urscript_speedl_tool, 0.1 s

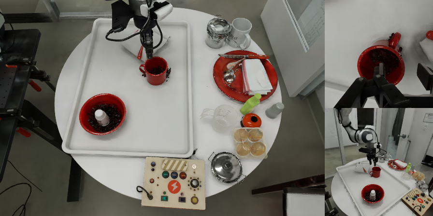R -54 612 547, 2 99 -14, -15 14 98, 50. Camera 741, -1 89 45, 100 1 0

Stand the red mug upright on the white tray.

speedl(in_tool([-0.023, 0.021, -0.006, 0.03, 0.00, 0.07]), a=5)
rq_move(103)
